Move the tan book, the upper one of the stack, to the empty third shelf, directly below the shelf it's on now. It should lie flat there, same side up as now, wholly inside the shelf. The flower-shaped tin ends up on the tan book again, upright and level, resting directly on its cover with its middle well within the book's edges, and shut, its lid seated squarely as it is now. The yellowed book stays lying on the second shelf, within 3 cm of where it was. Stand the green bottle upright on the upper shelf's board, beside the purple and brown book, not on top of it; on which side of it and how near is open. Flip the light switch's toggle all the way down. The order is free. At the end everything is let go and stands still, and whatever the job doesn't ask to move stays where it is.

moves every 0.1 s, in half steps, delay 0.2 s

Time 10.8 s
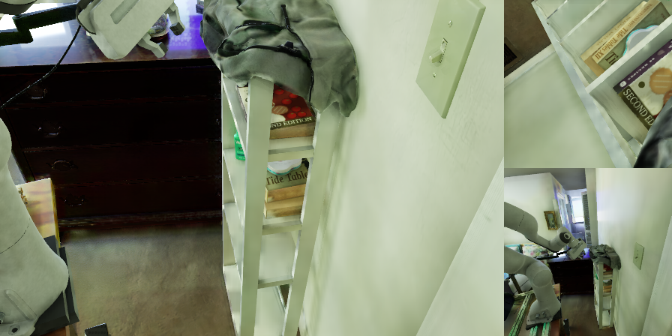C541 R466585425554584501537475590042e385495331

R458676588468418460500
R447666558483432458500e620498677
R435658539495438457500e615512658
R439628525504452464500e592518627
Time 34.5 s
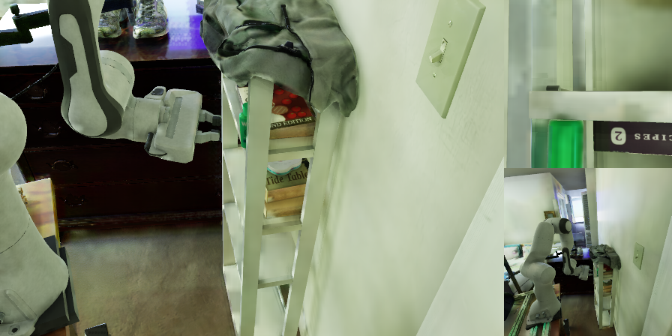C541 R481635437599512501499501600036e427513408

R503556494416466496500
R510564497410460496500
R512570499408458497500
R510570503407458499500
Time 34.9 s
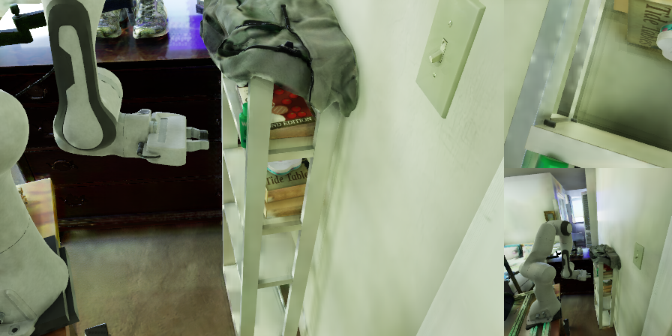C541 R476644437598515513483532593036e427517413

R509568509407458499500
R510566515408456497500
R510566517408456497500
R512568518408454497500
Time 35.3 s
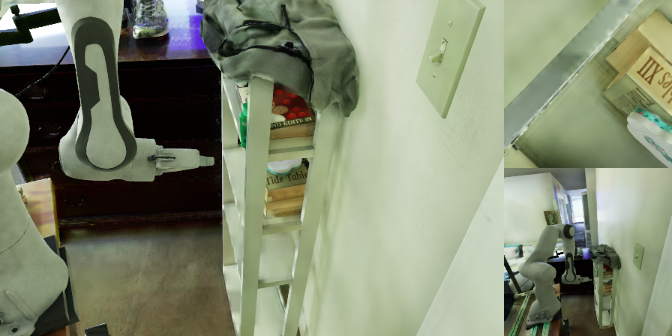C541 R476658436593527526462568562036e430524418

R512572518410454498500
R526572521420458497500
R539574525432464496500
R565572530454476495500
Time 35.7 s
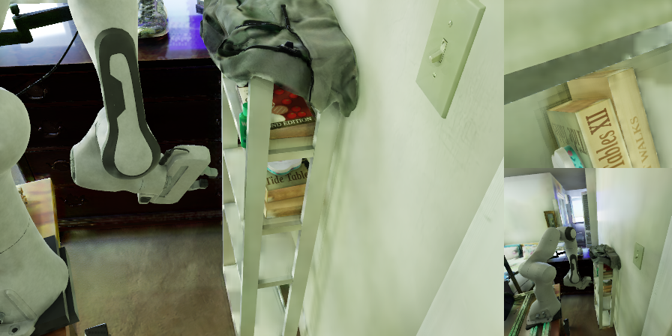C541 R476672436584543532451586515036e431530421

R585572534470484495500
R585560532483492494500
R579550529491496495500
R556526525495498495500
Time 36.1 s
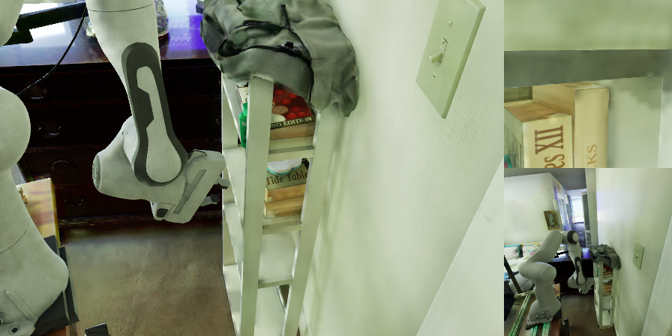C541 R483684438580550532450586489036e434539424

R536504520
R522488519
R516478518
R514474518
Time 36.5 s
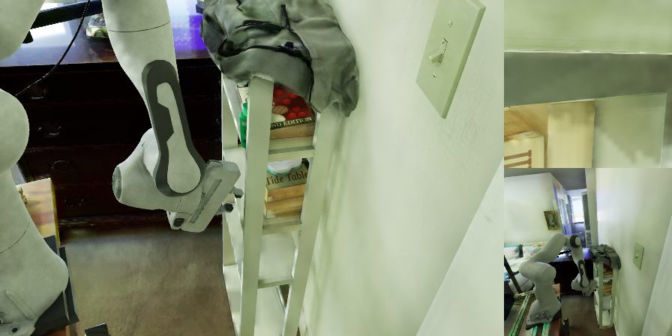C541 R490691439580550532451586487036e438548426

R514474518
R513476514
R509476509
R506480503
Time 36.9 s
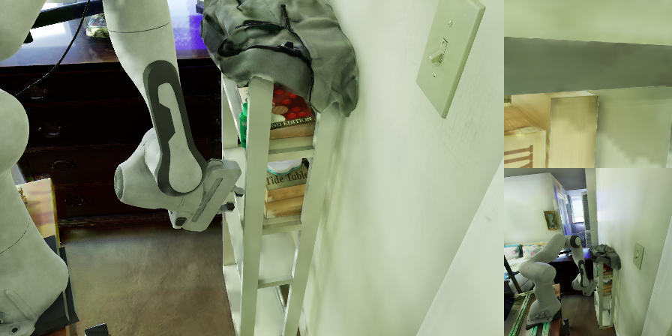C541 R490691441580550533452587486036e438548426

R500486500
R494492497
R491498495
R491500493
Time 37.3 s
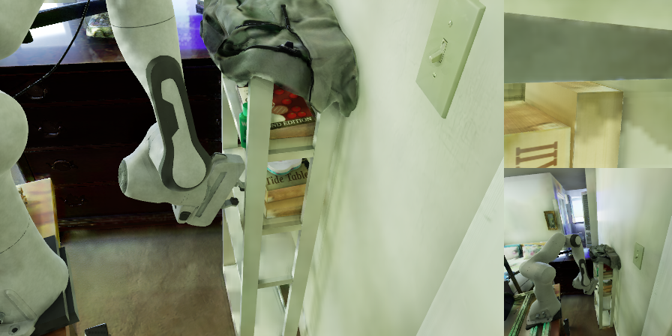C541 R493689442581549532453587486036e439546425

R495500495
hold
hold
hold
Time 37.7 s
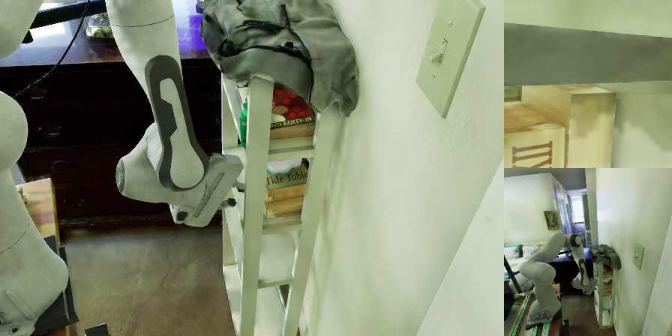C541 R491689441580550531452586485036e439545425

hold
hold
hold
hold
hold
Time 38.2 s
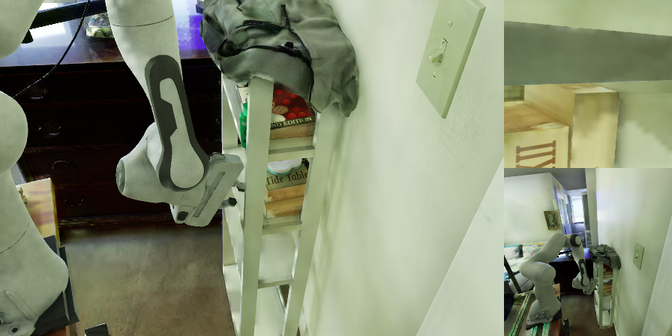C541 R491688441581550532452587485036e439545425

R518500504500508500514
R537500510500514500514
R554500518498518502508
R568502522498518502500
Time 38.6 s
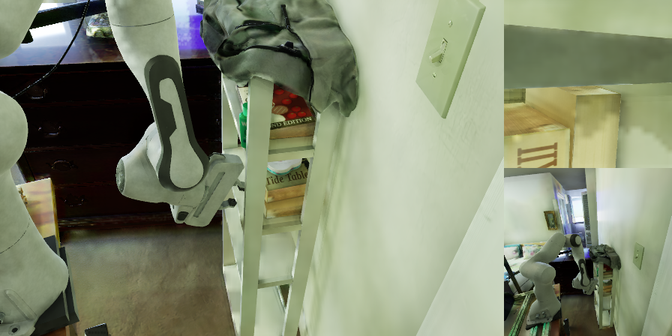C541 R492688441581549531452587486046e439545425

R566506520496514504500
R561510515498510504500
R551514512496506504500
R543518509
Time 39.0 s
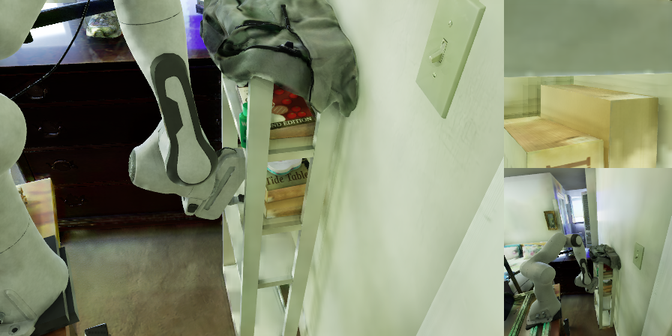C541 R499686444584549525452587491050e442545423

R531526508
R523532507
R516534504
R512534503
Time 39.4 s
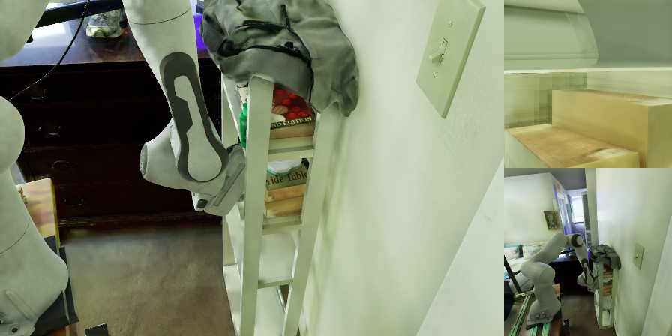C541 R504686445584549523452587492050e444545422

R512532501
R512530501
R512528503
R512528503
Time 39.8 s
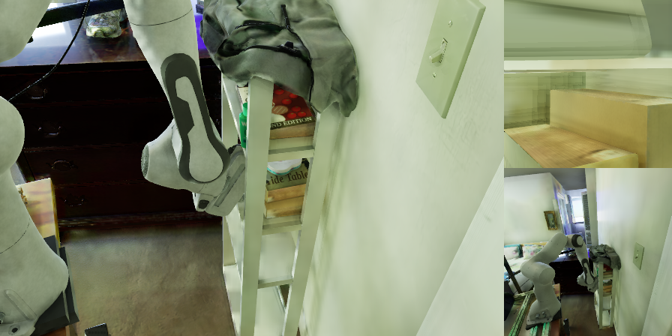C541 R505686445584549523451587492050e444546422

R512526501
R508520501
R504512498
hold
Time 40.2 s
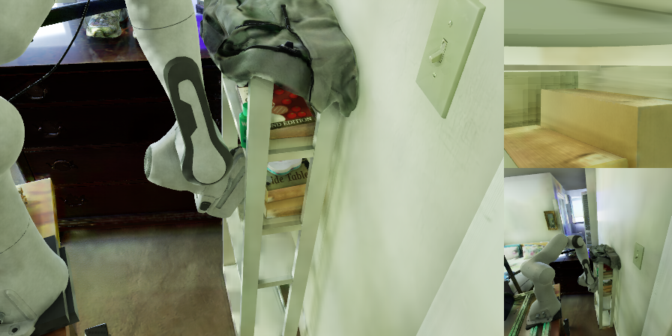C541 R506689445584550523451586490050e445548423

hold
R500504500
R502510500
R500510500
R496510500
R455508491
R414506482
R388502477
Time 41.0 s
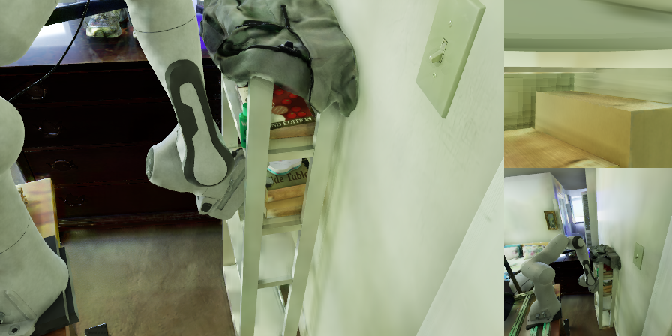C541 R506690445584550522451587490050e445549423

R370498473
R500500500500500500500
R500500500
R530496505
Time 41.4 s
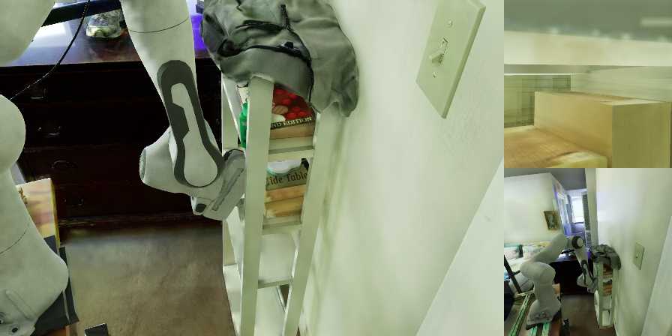C541 R502690445585549521452587491050e443549424

R526494505
R516496504
R508498503
R504498502
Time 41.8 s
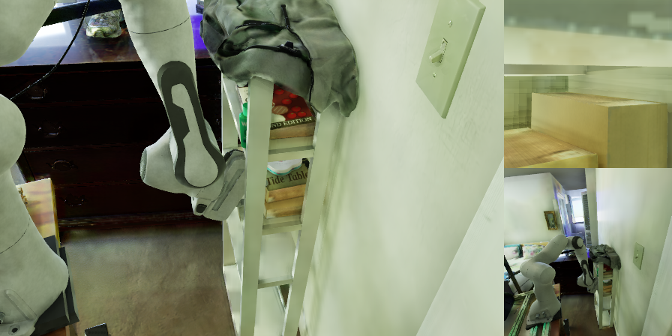C541 R504691445585549520452587491050e443550424

R504498502
R498484500
R492468499
R466470494502498498500
R443470489502496496500
R417472488508488481500
R400472490514480463500
R402474491519478460500
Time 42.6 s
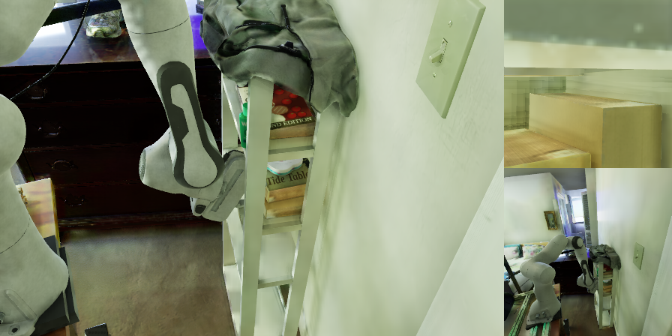C541 R502691445585548520453588490050e442550425

R414484492518480464500
R443488491515486478500
R468488494512492487500
R486482496509498493500
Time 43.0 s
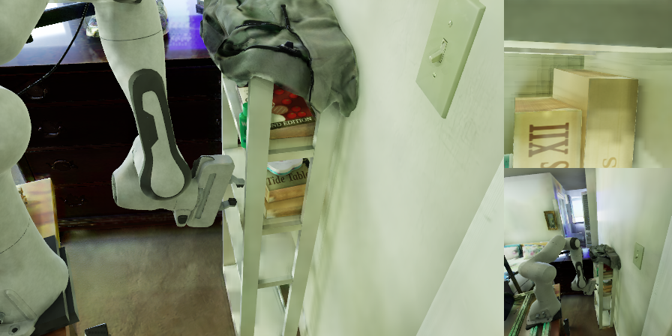C541 R490690444589532531470595490050e434553429

R494478497509500495500
R494476497508500497500
R494478497508500497500
R492480497508500499500
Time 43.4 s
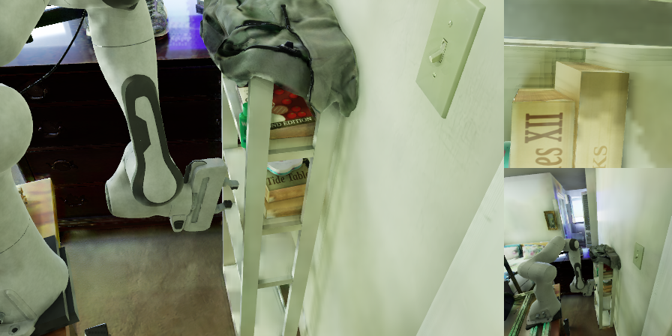C541 R488690444590529534473596490050e431556431

R490482497
R490486497
R492486499
R494490501
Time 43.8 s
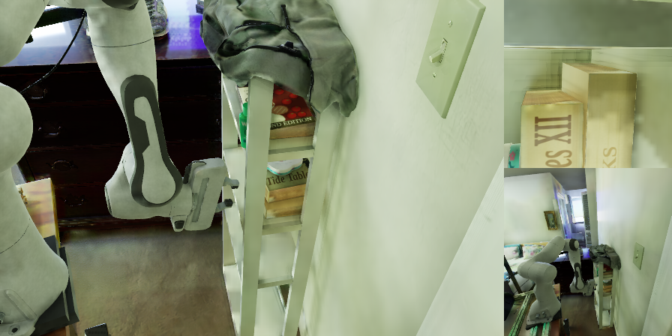C541 R488689443590527534474596493050e431556431

R498492502
hold
hold
R502504498
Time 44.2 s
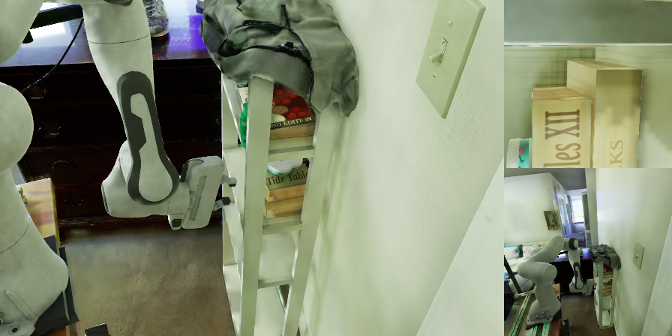C541 R487687444590527535474596494050e430554431

R502506498
R502506500
R504506500
R504506500
R504506500
R502506500
R502506500
R501506526498502504476
R500508552495502505476
R499508598493504511491
R496506634490506515510
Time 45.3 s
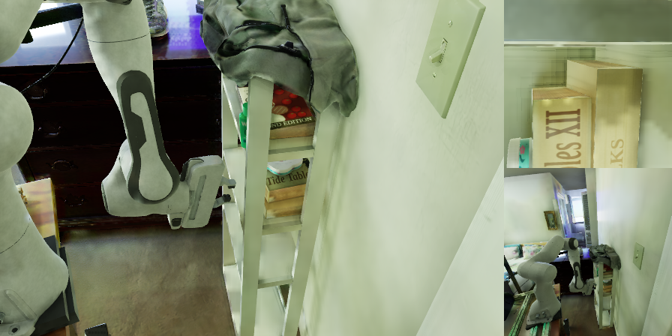C541 R487687444590528534473596494025e430554431

R493504662488506517500
R494500672488506519500
R499502667486506518500
R504506657486508518500
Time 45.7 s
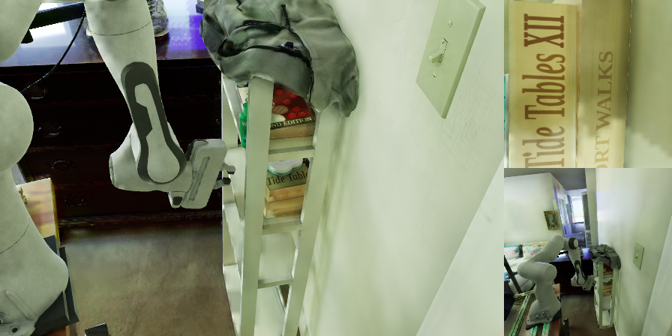C541 R486689463588536531465593492025e430553431

R522510623488506515500
R540518593491504511500
R554528553493502505500
R563532527494502503500
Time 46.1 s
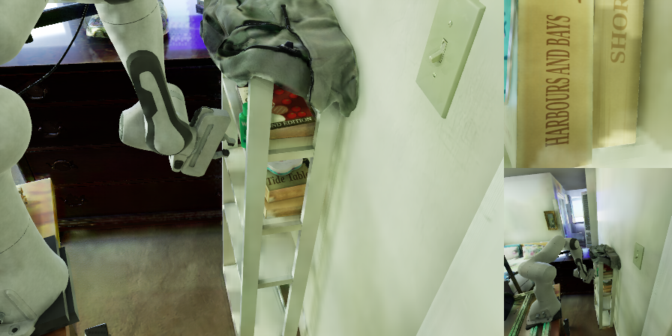C541 R485686486585545527457589489025e432554430

R557530509494502501500
R550524502494500499500
R533516494494498499500
R519512488494496497500
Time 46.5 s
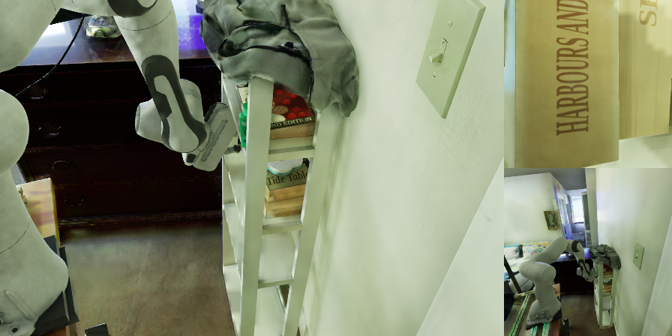C541 R493688490585547525454588489025e437558429

R506508483494496497500
R497506477496494496500
R491506473497494494500
R488504464499494494500
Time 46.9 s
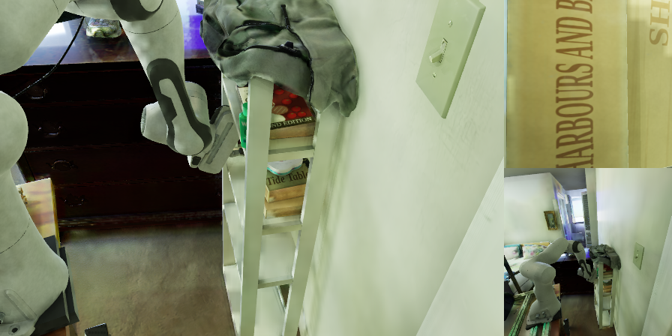C541 R496689488585547524454588489025e438559429

R485500460499496492500
R485498460501496492500
R485492460501496492500
R484488462503494492500
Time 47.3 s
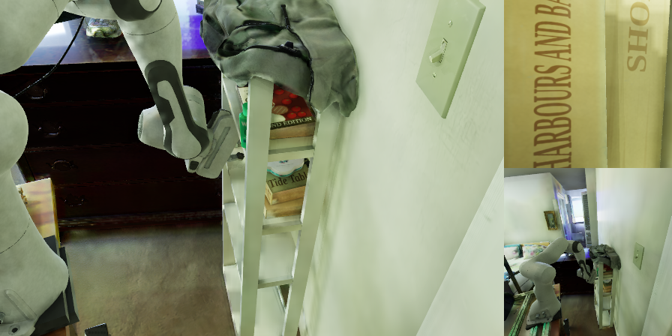C541 R494691485585546523455589488025e437559429

R480486463503494490500
R476484465503496490500
R461484469504496486500
R451482474506494483500
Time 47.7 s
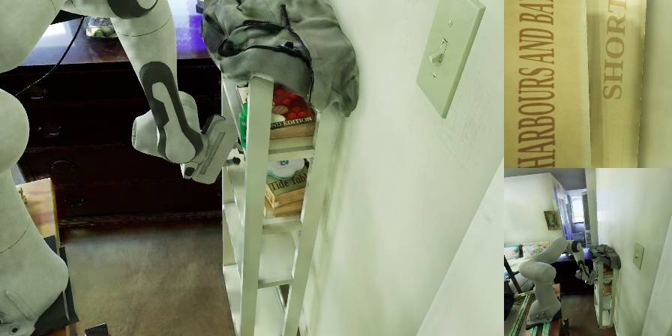C541 R492692481587544524457590489025e436559429

R455478456511494471500
R463474441517492462500
R473476436517492462500
R483482442514492465500
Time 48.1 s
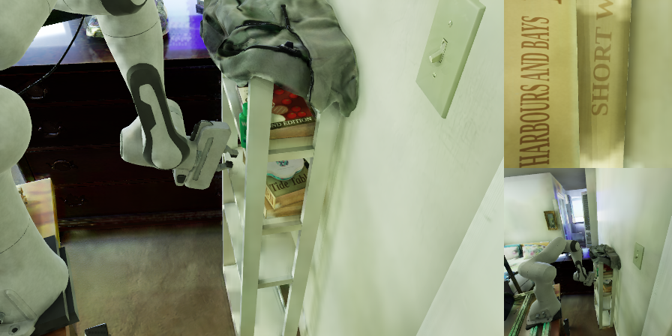C541 R486691476590535526466594492025e431558431

R492490463511494477500
R500494482506494487500
R502496496503496492500
R502496500503496494500e485506504
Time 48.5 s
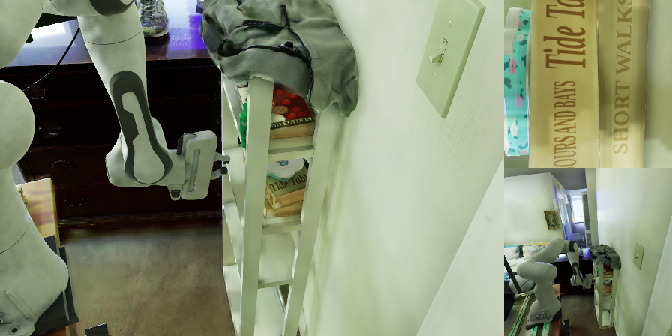C541 R483688468594520529480598497025e425560433

R500496502503496494500e485506504
R498496504502496496500
R496500502
hold
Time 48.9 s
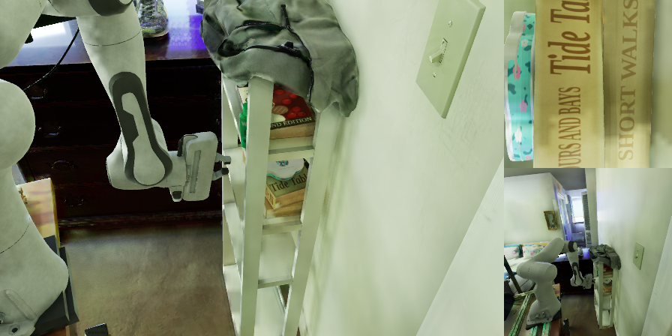C541 R484688468594518530482598497025e425560433

R498502496
R500502496
hold
hold
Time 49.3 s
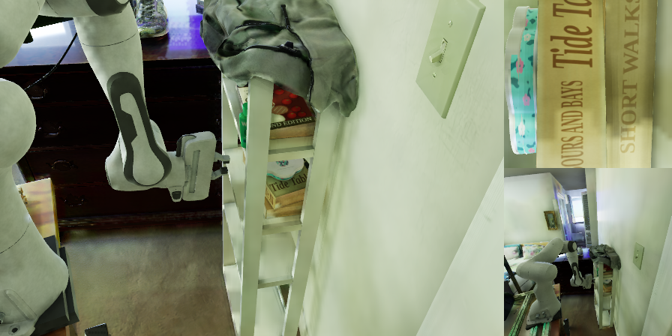C541 R483688468593517531483599498025e423561433

hold
hold
R505500505500502502540
R509500509499504506540
R518500516497506512532
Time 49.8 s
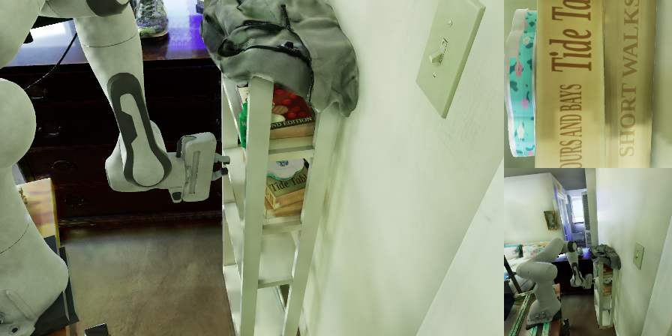C541 R484688468594517531483599498032e423561433

R527502525496510518511
R542502535493514527505
R555498545488518535500
R560492541486518531500
